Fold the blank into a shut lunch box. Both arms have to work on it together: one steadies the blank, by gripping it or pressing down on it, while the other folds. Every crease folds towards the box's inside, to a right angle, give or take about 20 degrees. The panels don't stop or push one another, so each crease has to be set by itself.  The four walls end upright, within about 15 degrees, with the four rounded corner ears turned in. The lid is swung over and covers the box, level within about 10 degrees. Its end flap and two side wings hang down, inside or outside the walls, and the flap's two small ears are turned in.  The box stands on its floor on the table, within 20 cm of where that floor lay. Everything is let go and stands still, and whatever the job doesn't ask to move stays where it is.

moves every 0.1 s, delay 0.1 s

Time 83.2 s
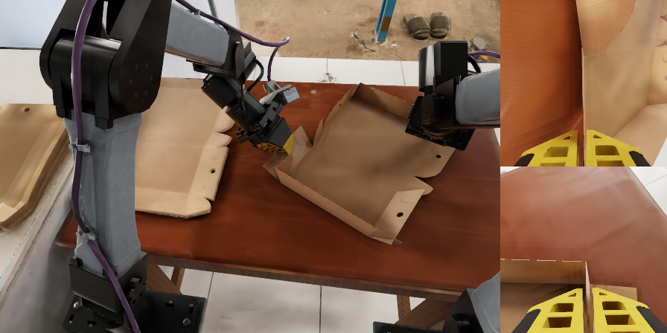C554 R585629361546571553580493440002 L511630351567566466552426458001

R499490504521502493498
R499490504521502494498
R499490504520502494498
R499492504519502495498
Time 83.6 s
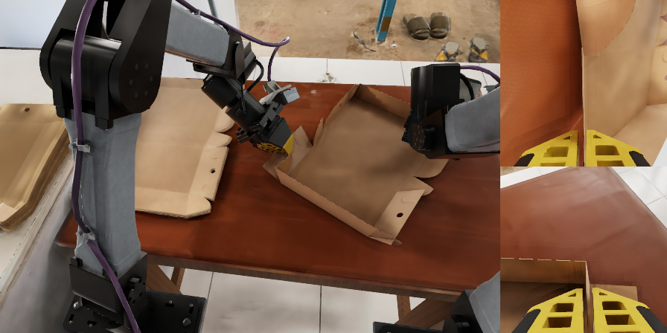C554 R584629360552561560580492440002 L511630351567566466552426458001

R498494503518502496498
R498495502517501497498
R498496502515501499498
R499495502513501501498
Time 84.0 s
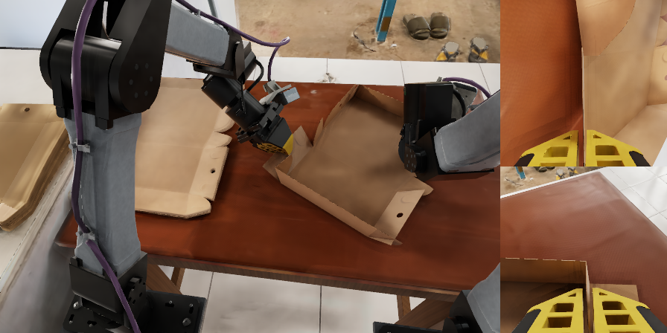C554 R584630360556552565579492439002 L511630351567566466552426458001

R499495503511501502498
R498495503509501503498
R498495503509501504498
R498495503509500504498
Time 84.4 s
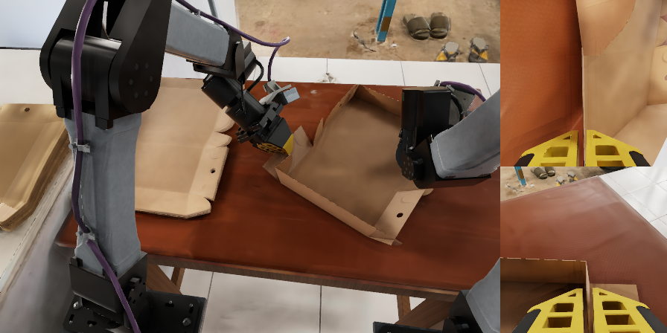C554 R584630360556550566579492439002 L511630351567566466552426458001

R498495503509501504498
R498495504508501504498
R498495504507501504498
R498495504507501504498
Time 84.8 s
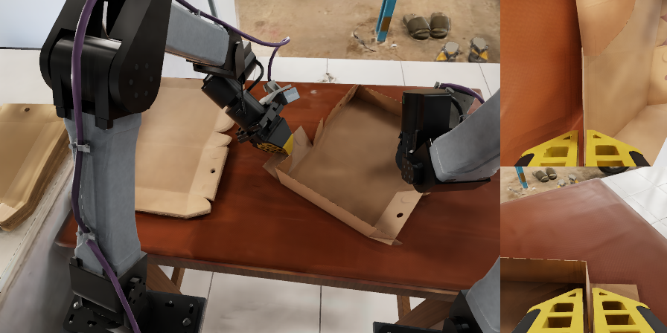C554 R584630360556548567579492439003 L511630351567566466552426458001

R498495503506501504498
R499495503506501504498
R499495503505501504498
R499495504505501503498
